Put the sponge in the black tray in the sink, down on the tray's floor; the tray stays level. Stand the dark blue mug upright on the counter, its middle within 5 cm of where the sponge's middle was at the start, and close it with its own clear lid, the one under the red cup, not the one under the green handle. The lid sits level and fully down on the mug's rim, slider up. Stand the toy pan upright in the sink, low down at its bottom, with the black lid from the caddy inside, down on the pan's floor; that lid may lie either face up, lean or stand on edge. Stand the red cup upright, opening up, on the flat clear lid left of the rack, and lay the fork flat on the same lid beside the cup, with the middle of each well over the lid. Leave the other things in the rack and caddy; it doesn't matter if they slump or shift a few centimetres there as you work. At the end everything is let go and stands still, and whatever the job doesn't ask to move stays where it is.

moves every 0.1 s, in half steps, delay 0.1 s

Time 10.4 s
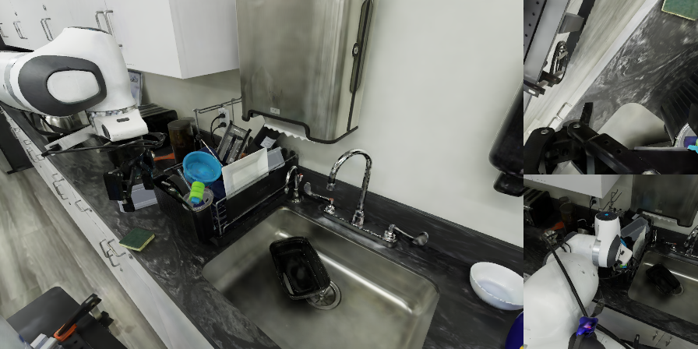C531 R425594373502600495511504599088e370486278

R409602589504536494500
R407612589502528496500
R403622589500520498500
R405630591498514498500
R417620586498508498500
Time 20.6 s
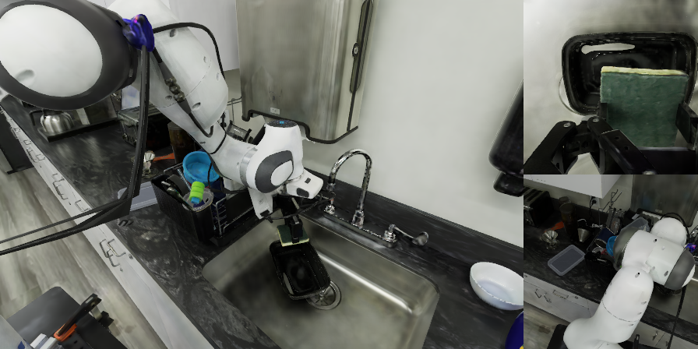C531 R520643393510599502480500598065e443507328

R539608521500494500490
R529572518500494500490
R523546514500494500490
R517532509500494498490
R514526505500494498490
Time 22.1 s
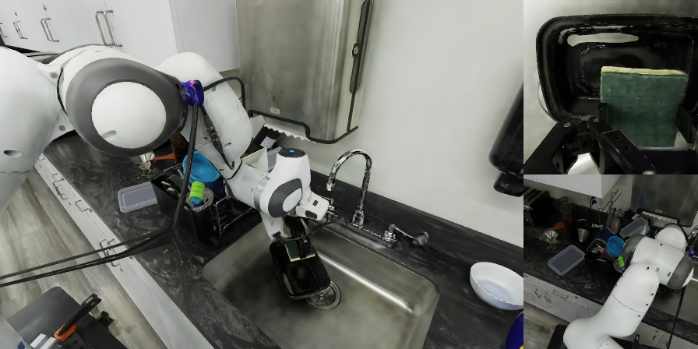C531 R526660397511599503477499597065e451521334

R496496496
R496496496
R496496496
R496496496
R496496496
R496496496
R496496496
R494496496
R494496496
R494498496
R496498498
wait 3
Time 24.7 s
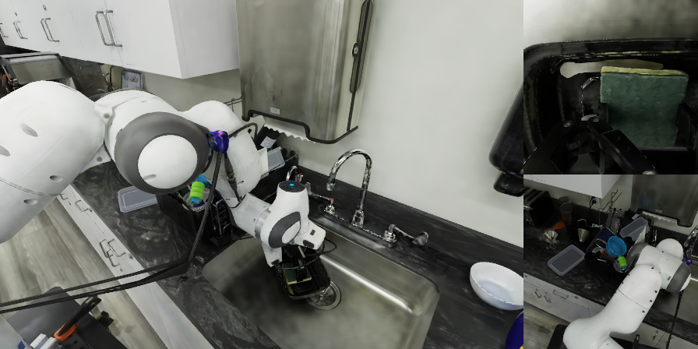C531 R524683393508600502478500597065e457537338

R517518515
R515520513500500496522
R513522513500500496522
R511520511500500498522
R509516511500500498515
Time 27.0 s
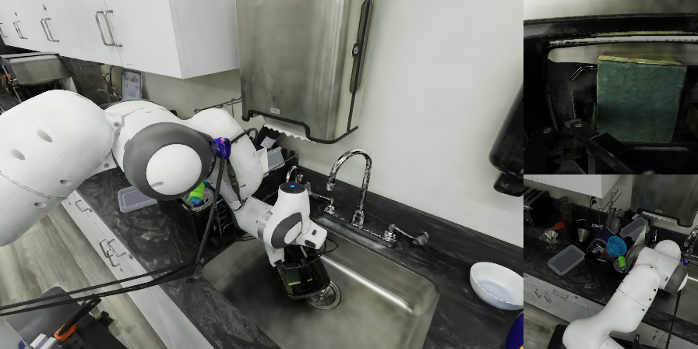C531 R527686396510599502478500598086e457541340

R498498500
hold
hold
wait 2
R498460498
R496420496
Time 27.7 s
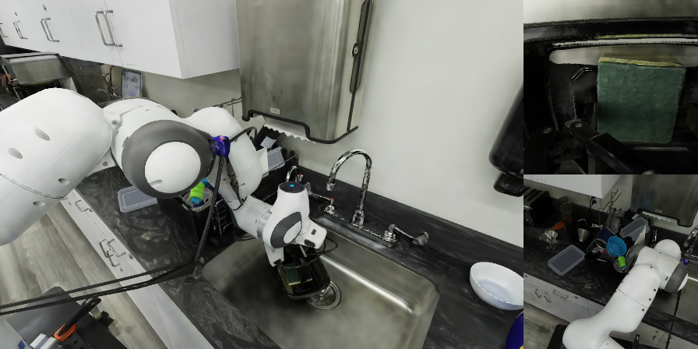C531 R526685396510599502478500597086e456537339

R489380491502496500500
R477356484500492502500
R454344470500480506500
R433340461499468510500
R417340454499460510500
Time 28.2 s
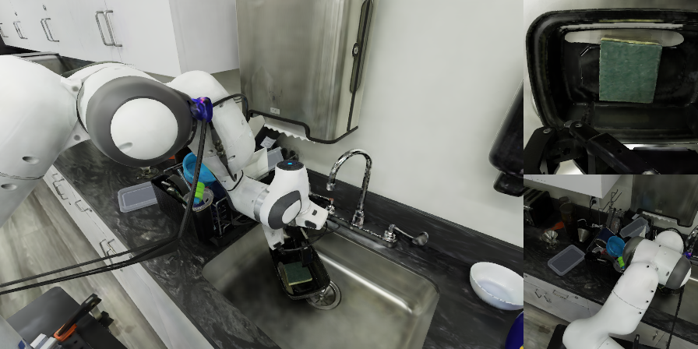C531 R526665396513599504474500597086e452524335

R412340449499454510500
R408342449499450510468
R407342453499446510468
R407346459501444510470
R406348465503442510480
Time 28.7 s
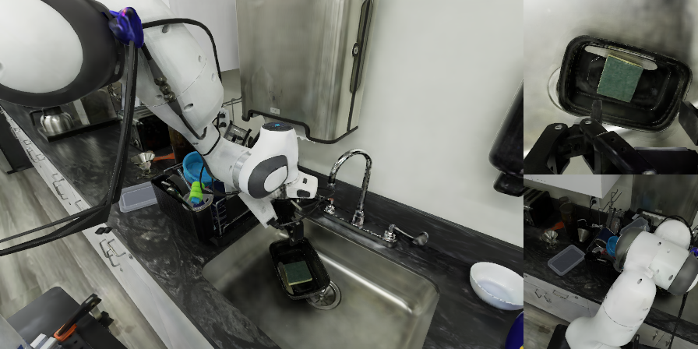C531 R513637390508599506449499586070e440502322

R406354473503438510489
R407356479503436510500
R407360485503432508500
R408362491505430508500
R410362493505430508500
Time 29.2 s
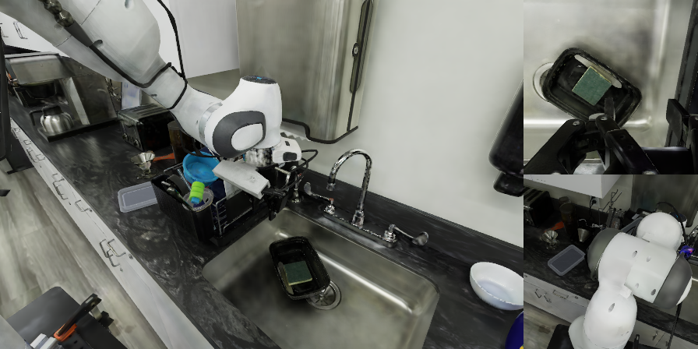C531 R497612386500600508421495562054e421488311

R412362497507430509500
R407374507507432509500
R400388517507434509500
R383420537508440507500
R367446558510446507500
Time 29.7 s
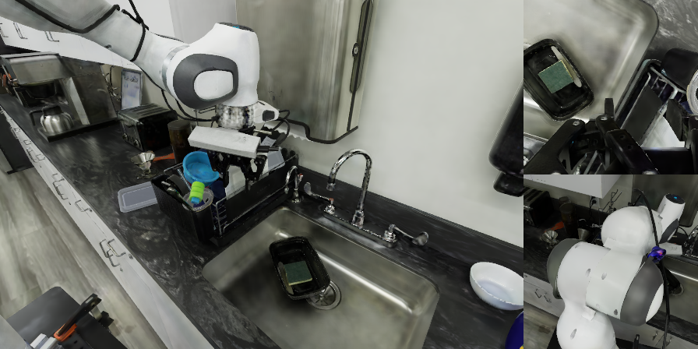C531 R480591385492600506404491526054e402482306

R367470566510454507500
R375482567508460507500
R404486555508468507500
R428486547508474507500
R459484533508482507500
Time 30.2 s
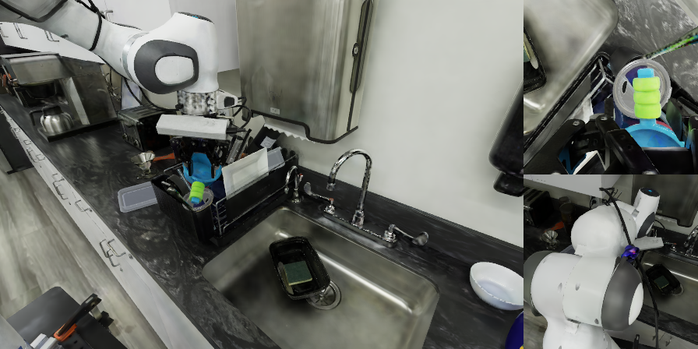C531 R458588394489599505401489503054e392481305

R478482524508488505500
R491482519508490505500
R493480519508492505500
R493480519508492505500
R492480521508492505500
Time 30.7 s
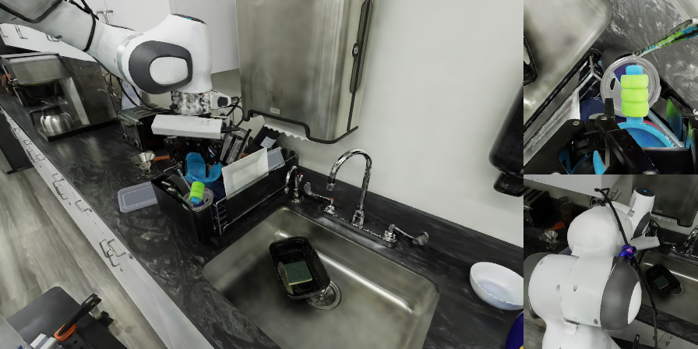C531 R455588395489599505401489500054e391481304

R495482518508494505500
R499484514504496502500
R501490508
R504494504
R504500502
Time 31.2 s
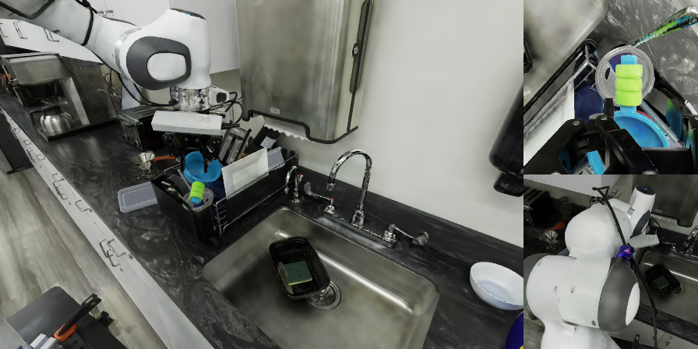C531 R453586397487599507401487497054e390481304

hold
R502504502
R500504502
R500504502
R500504502
R500504502
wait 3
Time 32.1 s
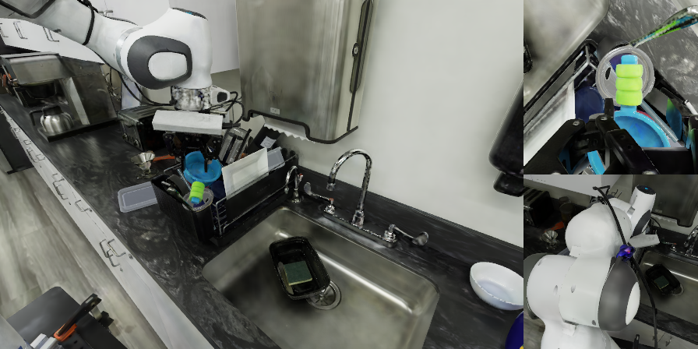C531 R454586397487599507401487497054e391481305

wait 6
R498528504498500496500
R496554506496500494500
R493578508497500492500
R494592504495502488500
R496592500495502490500
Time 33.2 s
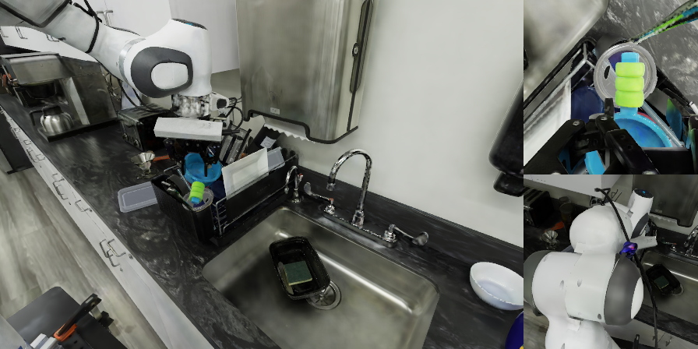C531 R453592399487599507401488496054e393481306

R496584498495502492500
R500562496497502492500
R502542496499502492500
R502524496499500492500
R502512494499500492500
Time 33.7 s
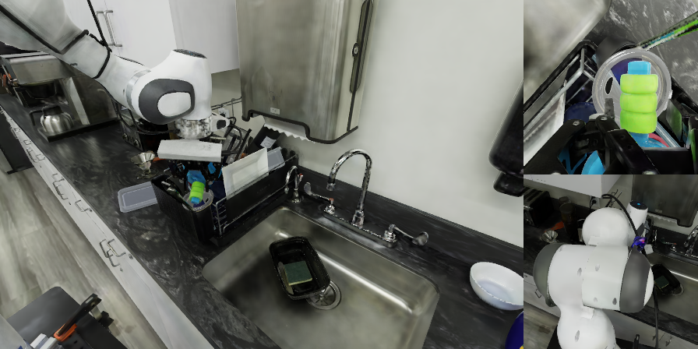C531 R452604400488599506401488497054e399482309

R503506492499500492500
R503506492497500492500
R503506492497500492500
R503506492497500492500
R500506494498502494460
R501504492498502496460
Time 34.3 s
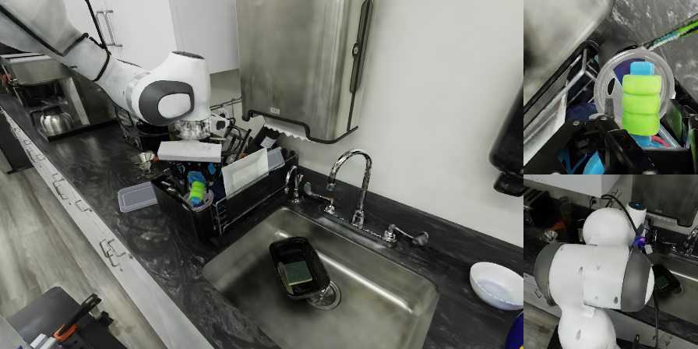C531 R452605400490599505401490496053e399482310

R501502492500502498460
R502498494500500498460
R502496494500500500465
R502496494500500500465
R502496494500500500465
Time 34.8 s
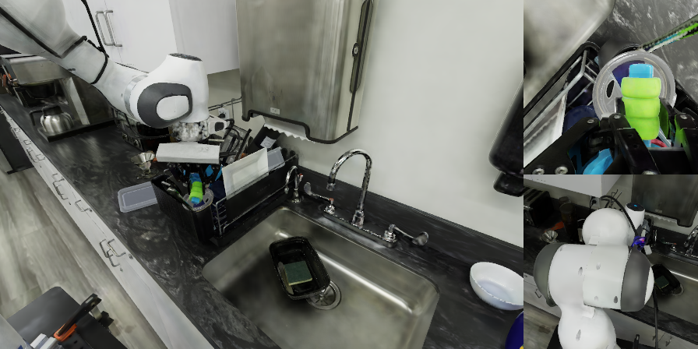C531 R452605400491599505400491497035e399482310

R502496496
R502496496
hold
hold
hold
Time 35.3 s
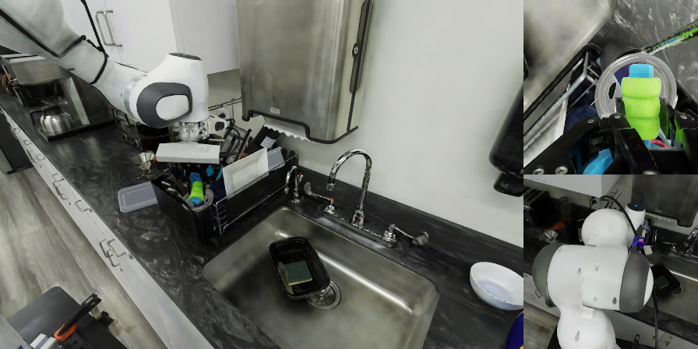C531 R452605399492600505400492497035e399482309

hold
hold
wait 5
R498474500
R500448500
R504414494498494494490
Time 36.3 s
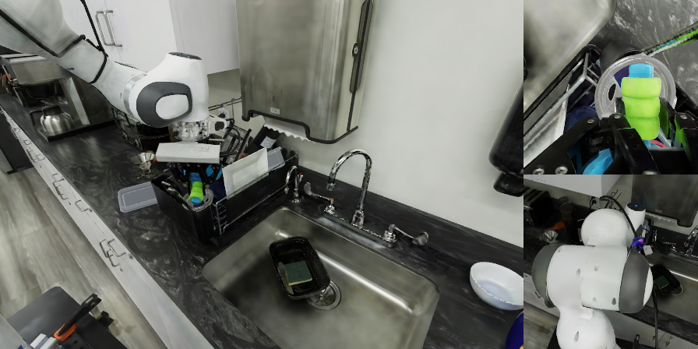C531 R452604398492600504400492497035e397482309

R507388492497490486490
R510366479490478473490
R515354465485470461490
R540374443481468456490
R564398427483468457490
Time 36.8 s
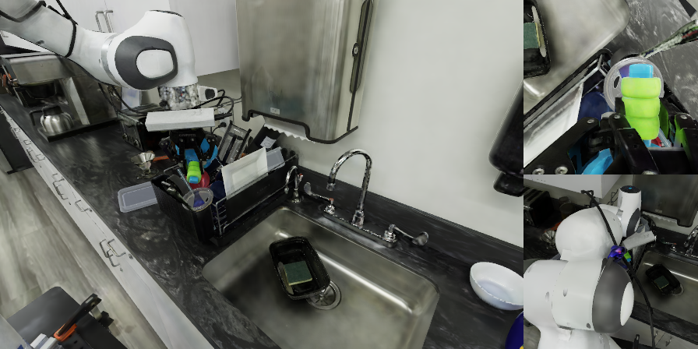C531 R454584395504600499401504485035e386481303

R597442405485474465490
R623478389486478471490
R637508382488480475490
R647522385490482475490
R646536395494484477490
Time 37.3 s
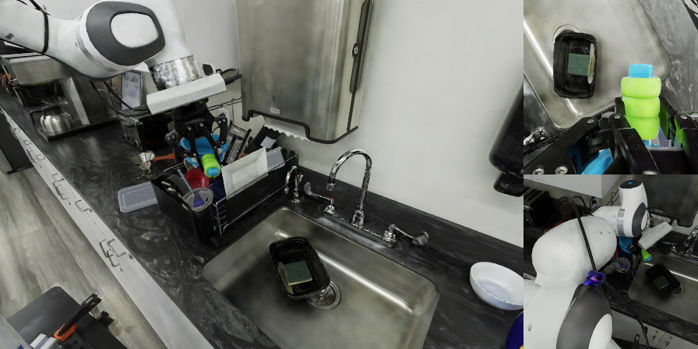C531 R472574377525596492407522469035e377482296

R644544401494484479490
R639560412495486484490
R638576422497488488490
R639596434498492494490
R641612442500494498490
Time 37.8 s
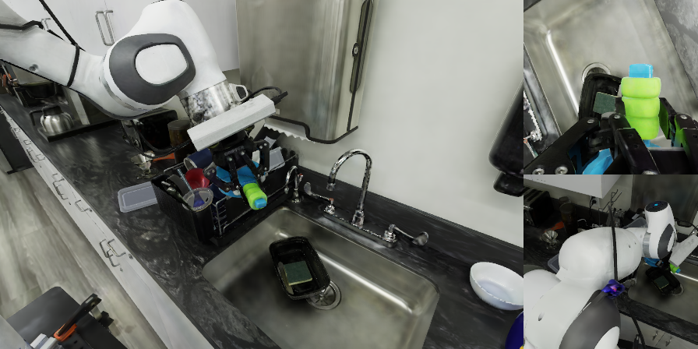C531 R497581356536593490413530462035e382481297

R642622449
R644628453
R650628457
R653628459
R655630460
